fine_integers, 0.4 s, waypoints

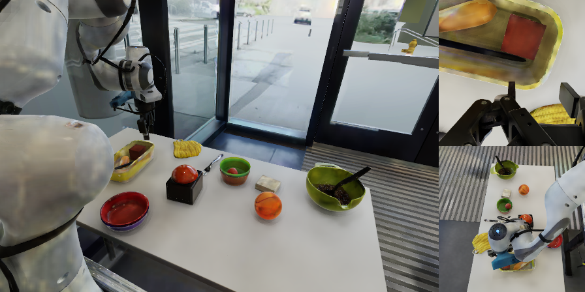R 609 287 115, 2 1 -100, 94 34 2, 54. Camera -116 -325 599, 80 32 -50, 39 -92 3
60864,28679,11488,18023,25639,274,5367

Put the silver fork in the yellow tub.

64575,15597,10698,10205,29723,-42,4211
